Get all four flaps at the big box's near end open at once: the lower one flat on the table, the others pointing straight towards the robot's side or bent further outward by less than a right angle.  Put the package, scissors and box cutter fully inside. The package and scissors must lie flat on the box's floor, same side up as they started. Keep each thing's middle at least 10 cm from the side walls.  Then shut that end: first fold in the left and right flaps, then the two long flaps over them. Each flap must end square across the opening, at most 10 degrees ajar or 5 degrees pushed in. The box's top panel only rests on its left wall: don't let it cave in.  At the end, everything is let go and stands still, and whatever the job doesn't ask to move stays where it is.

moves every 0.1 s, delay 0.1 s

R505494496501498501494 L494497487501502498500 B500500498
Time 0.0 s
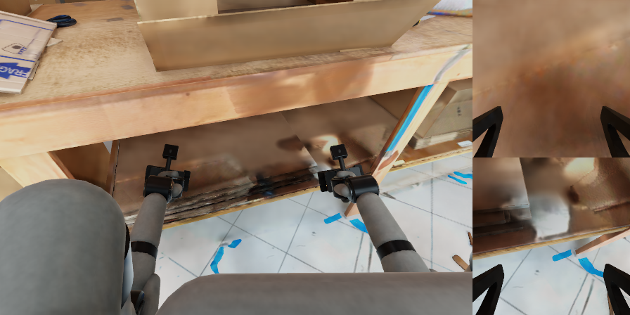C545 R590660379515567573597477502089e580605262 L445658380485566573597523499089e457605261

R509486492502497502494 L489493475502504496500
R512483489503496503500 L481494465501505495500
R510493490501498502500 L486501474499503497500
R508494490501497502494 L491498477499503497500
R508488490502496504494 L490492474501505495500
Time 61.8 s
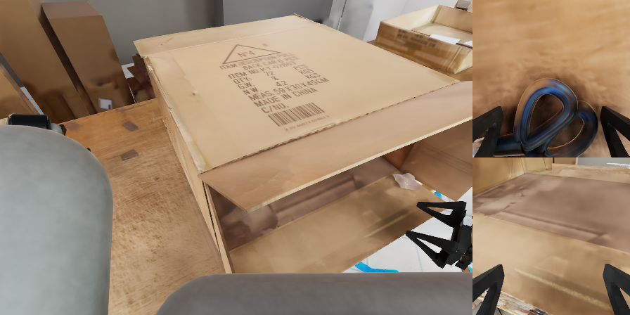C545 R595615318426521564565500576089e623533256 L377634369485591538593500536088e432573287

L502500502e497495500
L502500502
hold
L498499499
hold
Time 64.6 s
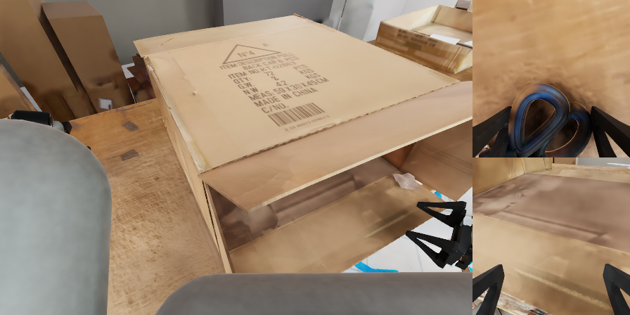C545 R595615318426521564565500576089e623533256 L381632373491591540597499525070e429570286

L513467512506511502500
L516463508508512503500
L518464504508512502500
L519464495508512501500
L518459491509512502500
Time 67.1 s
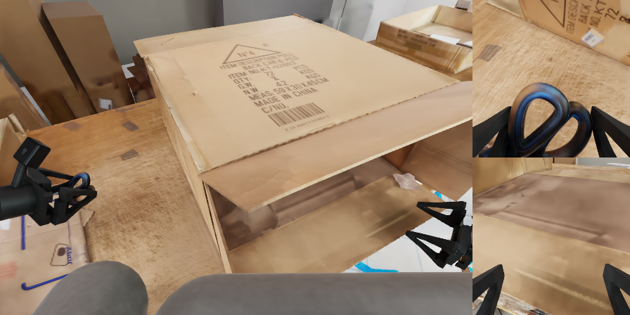C545 R595615318426521564565500576089e623533256 L419600328547556568583498444070e435591218

L504493495503503500500
L504493495503503500500e510506500
L505493495503503500500e511508501
L503493496503502500500
L503492498503502501500
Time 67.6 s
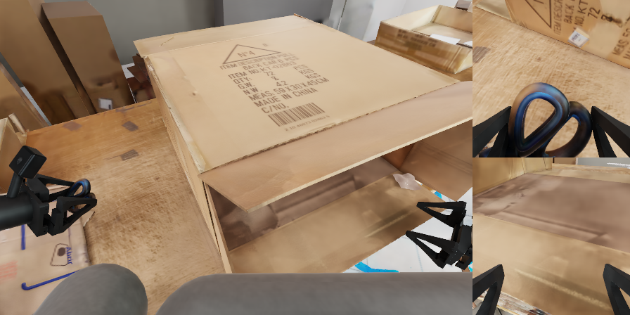C545 R595615318426521564565500576089e623533256 L421600325551554567581497441070e438592216

L501493500503502502500
L501494501502501502500
L500495501
L500495501
L500494502
L500494502
L500495501
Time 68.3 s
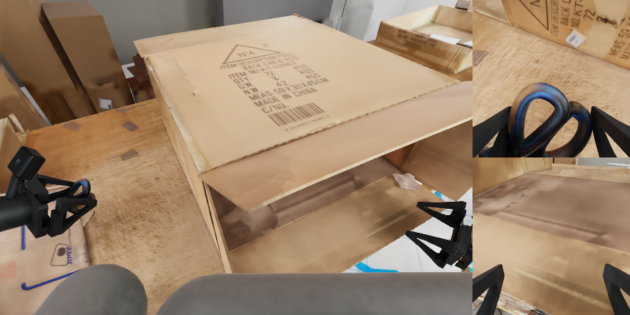C545 R595615318426521564565500576089e623533256 L421599324551553567580499440070e439593215

L499497501
L500497501
L500498501
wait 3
B496499500
B492497500
B488495500
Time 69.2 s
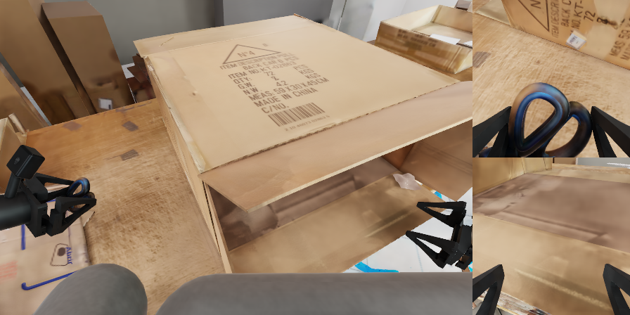C545 R595615318426521564565500576089e623533255 L421599324551553568580500440070e440593215

B485494500
B484492500
B486490503
B487487506
B489485509
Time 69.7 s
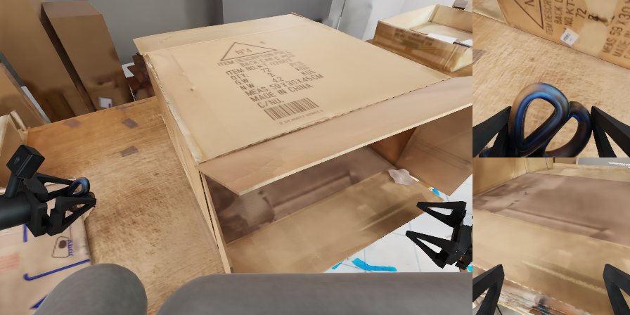C545 R597616315426521564565500576089e625535253 L423600321551553568580500440070e442595212

B489484510
B490483510
B490483510
B490483510
B490483510
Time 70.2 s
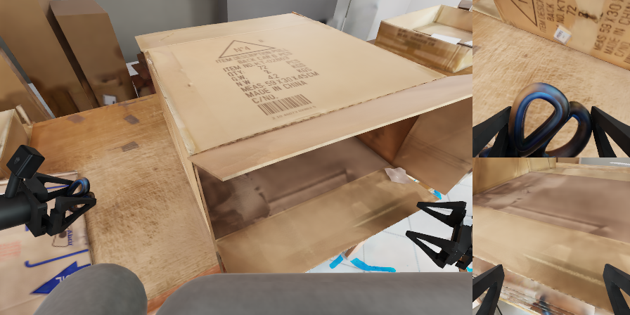C545 R596614317426521564565500576089e623532255 L421598322550553568580500441070e441592213

B490483510
B490483510
B489483511
B489483511
B489483510
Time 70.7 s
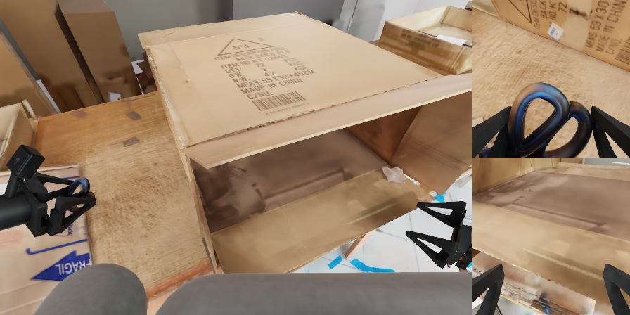C546 R594615314426521564565500576089e622533252 L420599320551553568580500440070e438593211

B490483510
B490483510
B490484510
B490484510
B490484510
